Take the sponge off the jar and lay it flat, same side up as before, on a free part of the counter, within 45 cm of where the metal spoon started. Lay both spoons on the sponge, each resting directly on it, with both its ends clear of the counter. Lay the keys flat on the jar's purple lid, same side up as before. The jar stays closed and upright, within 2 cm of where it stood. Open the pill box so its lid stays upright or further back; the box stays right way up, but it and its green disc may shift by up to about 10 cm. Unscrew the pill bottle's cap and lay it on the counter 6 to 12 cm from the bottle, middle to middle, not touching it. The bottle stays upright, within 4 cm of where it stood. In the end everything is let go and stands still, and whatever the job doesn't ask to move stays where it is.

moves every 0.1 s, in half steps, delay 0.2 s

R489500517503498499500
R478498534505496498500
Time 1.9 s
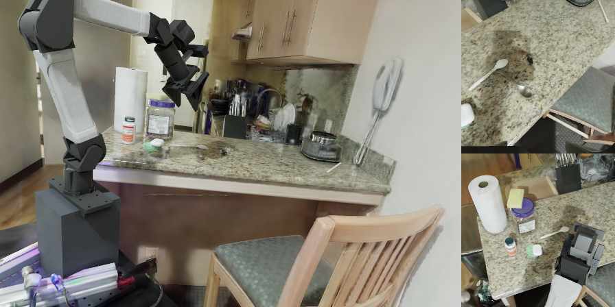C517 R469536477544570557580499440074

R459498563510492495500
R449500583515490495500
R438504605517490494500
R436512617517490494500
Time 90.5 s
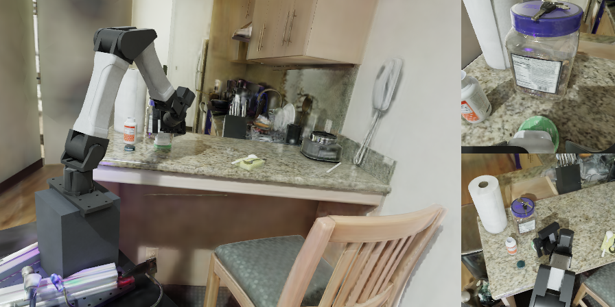C517 R442574524462547580590500543074

R497532475438502476500
R497542475436504478500
R496550471433504479500
R497548464447504486500
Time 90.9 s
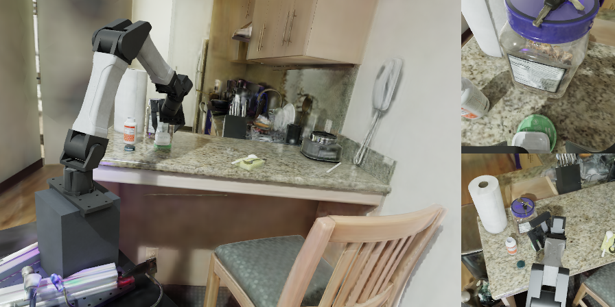C517 R442571526470568567590498543074

R499540463464502493500
R501532464477502498500
R502522479487502499500
R501516492494500500500
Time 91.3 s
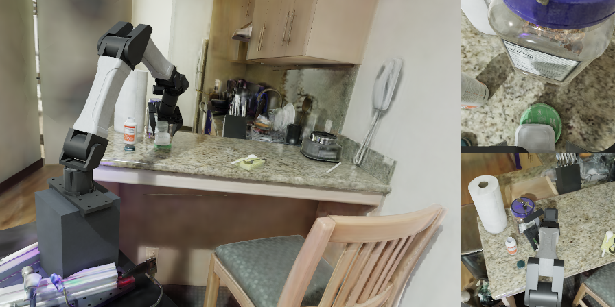C517 R441575523474582552590501543074

R501514498
R500512500
R500510500
hold
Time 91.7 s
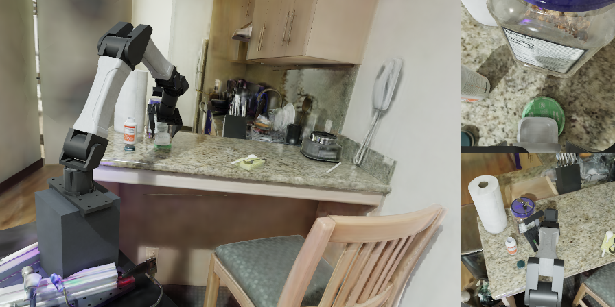C517 R441577522475583550590502543074

hold
hold
R499498504
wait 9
R502498501500500500475
R500498500500500500475
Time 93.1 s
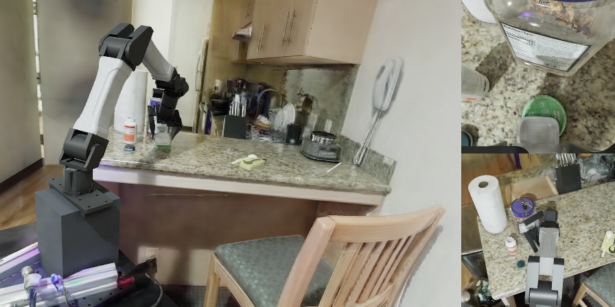C517 R441578522475583549590502543074

R500498500500500500488
R500498500500500500493
R500498500500500500493
R500498500500500500493
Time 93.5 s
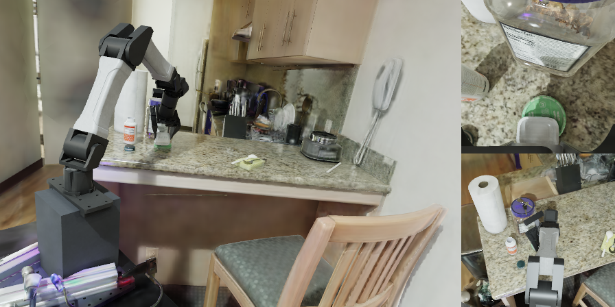C517 R441577522475583549590502543057

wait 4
R501490496506500502490
R503480493509500504490
R502476490520500510490
R504470484531500514490
R505468482538500517490
R504468489544500519490
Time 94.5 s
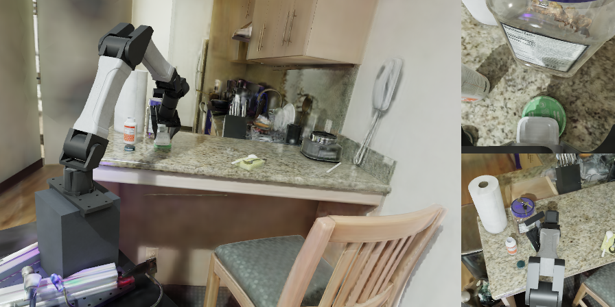C517 R441577520472580553590503543057

R501468498549498519490
R499470502550496519490
R497470503550496519490
R496470505550496519490
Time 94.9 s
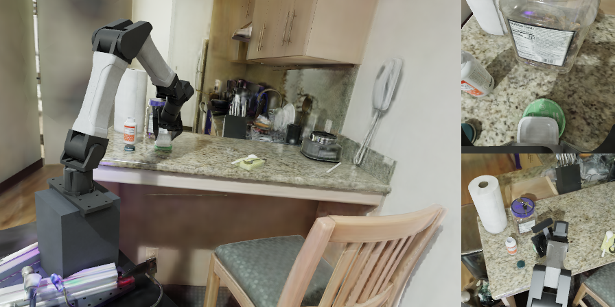C517 R443577517466566567591504542057

R496470505550498519490
R494470504550498519490
R495474502549498519490
R494478500549496519490
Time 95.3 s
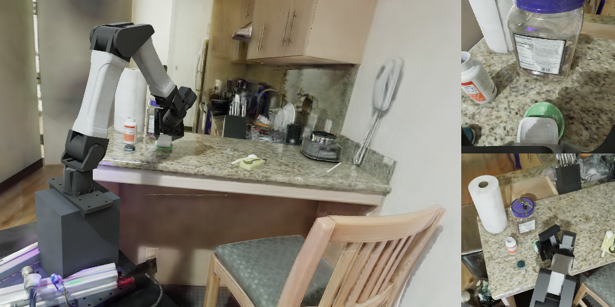C517 R444577516461547579591504542057

R495482502549496519490
R496490500549496519490
R494490500539496515490
R491492495532496512490
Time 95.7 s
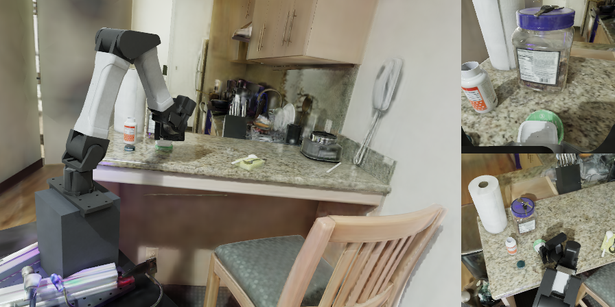C517 R445576517459525588591502542057

R490492494518498509490
R490492492510498506490
R491494490505498504490
R491498490
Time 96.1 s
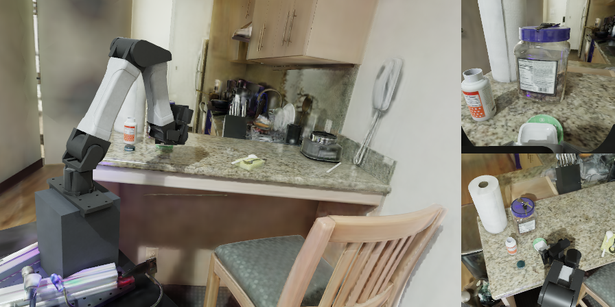C517 R445576517458512590590501543057

R492504488
R492506488
R493504491
R496502494
